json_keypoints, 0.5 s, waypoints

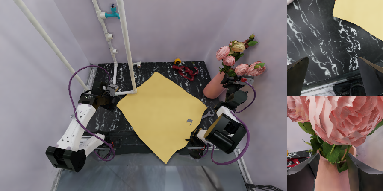R 341 -507 296, 91 -27 31, -30 -95 4, 47. L 218 278 160, 48 -7 -87, -43 -89 -16, 86. Camera -122 25 852, 51 2 -86, 0 -100 -2
{"right": {"points": [232.3, -474.1, 258.7, 351.5, -475.0, 294.8, 331.3, -538.8, 297.6]}, "left": {"points": [160.7, 286.4, 264.6, 195.4, 230.5, 151.0, 241.2, 324.8, 168.4]}}

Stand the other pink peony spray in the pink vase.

{"right": {"points": [172.3, -420.5, 272.3, 295.1, -424.1, 293.1, 274.4, -488.4, 294.6]}, "left": {"points": [160.7, 286.2, 264.7, 195.5, 230.3, 151.1, 241.3, 324.5, 168.4]}}
